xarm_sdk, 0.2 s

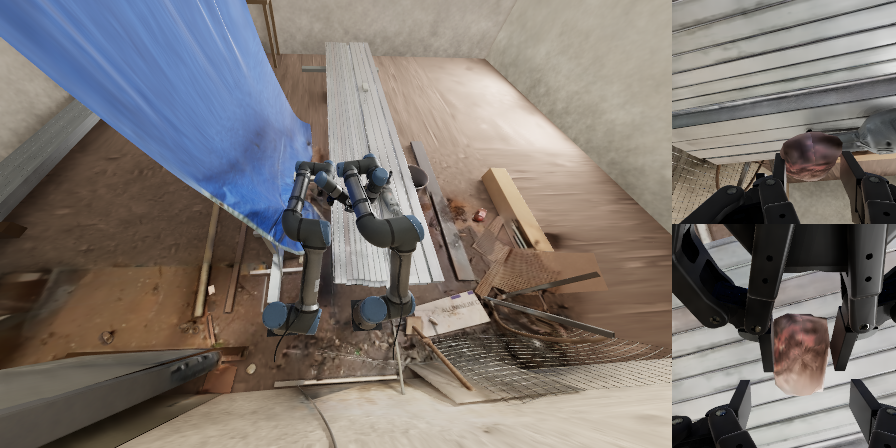R 553 -243 598, 4 13 -99, 97 -26 1, 68. L 563 -213 600, -19 -72 -67, 97 -25 0, 40. Camera -118 -8 1564, 51 -6 -86, -5 -100 4
right.set_servo_cartesian([552.8, -243.0, 598.2, 179.5, -7.8, 75.2])
right.set_gripper_position(663)
left.set_servo_cartesian([563.0, -212.6, 600.3, -179.8, 48.0, 75.6])
left.set_gripper_position(384)

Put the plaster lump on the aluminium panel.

right.set_servo_cartesian([553.4, -241.8, 594.4, 180.1, -8.3, 75.1])
right.set_gripper_position(278)
left.set_servo_cartesian([563.1, -212.4, 600.3, -179.8, 48.0, 75.7])
left.set_gripper_position(0)
